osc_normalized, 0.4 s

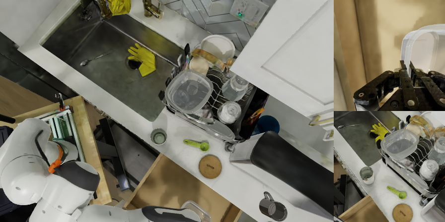R 459 -517 118, 6 10 -99, 83 54 10, 9. Camera 473 -203 1171, 8 22 -97, 94 -34 0

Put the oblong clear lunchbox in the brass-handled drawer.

[-0.001, 0.009, -0.079, -0.001, 0.005, -0.003, 0.99]
